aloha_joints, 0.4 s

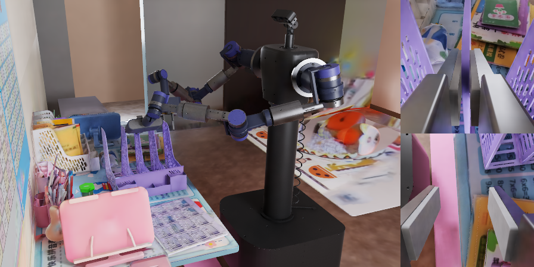R joints 130 -59 -91 -89 64 113 -52, 494 -273 177, 4 50 -86, 100 -8 0, 36. L joints 14 93 -43 -26 -94 57 61, 701 -92 241, 8 -84 -53, -100 -9 -1, 4. Camera 1016 1681 881, -32 -88 -34, -94 34 0
[0.240, 1.616, -0.744, -0.461, -1.647, 0.997, 1.066, 0.05, 2.277, -1.036, -1.580, -1.556, 1.113, 1.975, -0.904, 0.40]

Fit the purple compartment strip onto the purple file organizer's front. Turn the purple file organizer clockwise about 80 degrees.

[0.234, 1.622, -0.751, -0.439, -1.655, 1.007, 1.085, 0.45, 2.277, -1.036, -1.580, -1.556, 1.113, 1.975, -0.904, 0.40]
